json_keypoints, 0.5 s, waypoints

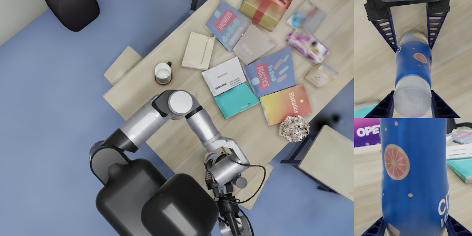R 265 -58 77, 45 89 -10, 89 -45 0, 63. L 267 -52 207, 0 1 -100, -85 53 0, 39. Camera 154 71 1423, 10 10 -99, 72 -69 0
{"right": {"points": [210.6, -164.1, 89.1, 227.9, -38.9, 76.7, 301.6, -76.5, 76.5]}, "left": {"points": [266.8, -53.1, 326.8, 241.8, -36.7, 206.8, 291.9, -68.2, 206.7]}}

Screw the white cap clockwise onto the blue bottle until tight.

{"right": {"points": [210.8, -163.4, 89.5, 210.1, -29.1, 78.4, 319.5, -84.5, 78.5]}, "left": {"points": [265.2, -55.1, 327.1, 227.9, -31.4, 207.2, 301.7, -78.8, 206.9]}}
